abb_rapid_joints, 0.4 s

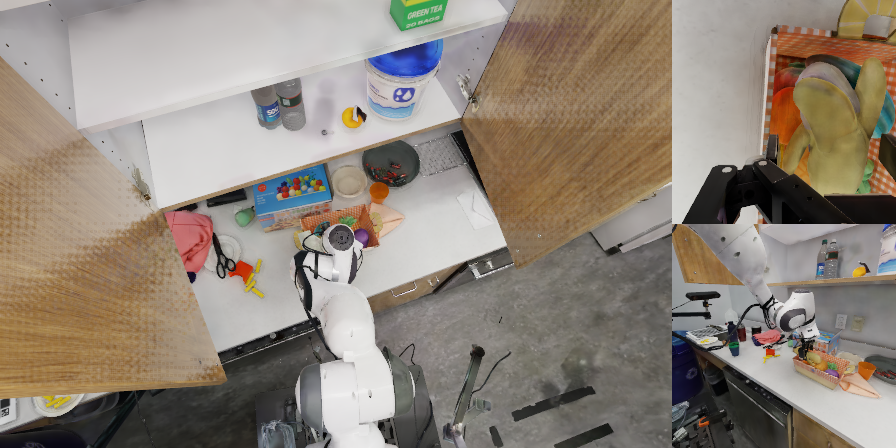R joints -10 18 5 -124 8 159 67, 642 -47 140, 31 7 -95, 93 17 32, 77. Camera 202 4 1356, 39 -7 -92, -17 -99 0
MoveAbsJ [-10.4,17.7,5.5,-124.1,8.4,159.4,67.1], vmax, fine, tool0;
g_MoveTo 76.8;

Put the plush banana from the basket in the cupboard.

MoveAbsJ [-9.5,23.5,5.4,-120.7,8.1,163.4,67.6], vmax, fine, tool0;
g_MoveTo 31.4;
